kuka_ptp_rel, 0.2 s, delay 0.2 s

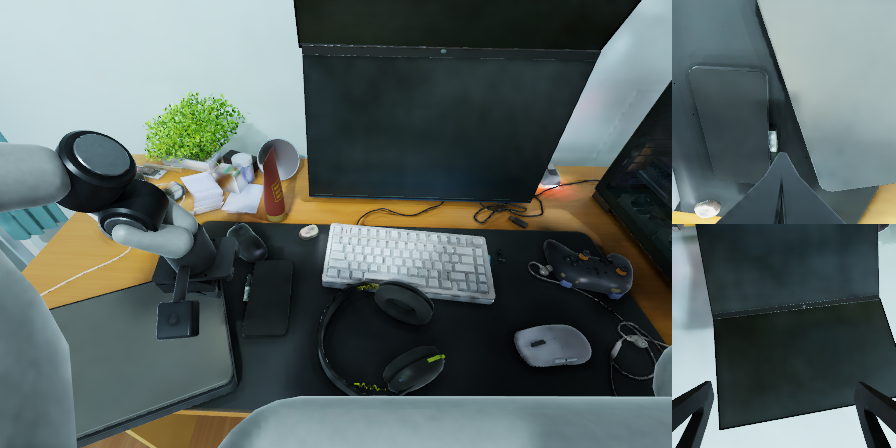R joints 29 51 125 -140 41 -78 -90, 243 -249 421, 92 14 -36, -10 99 13, 89. L joints -71 78 -83 -115 -54 -44 -38, 359 240 98, 9 -7 -99, -5 100 -8, 0. Torso joints 560. Base. Camera 64 59 533, 72 0 -70, 0 -100 0

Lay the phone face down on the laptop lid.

R: GRIP(89.3)
L: PTP_REL {A1 0.92, A2 -5.04, A3 0.54, A4 2.07, A5 3.01, A6 0.70, A7 -4.58}
L: GRIP(47.2)
SET_base({forward 0.0, left 0.0, turn_left 0.08})
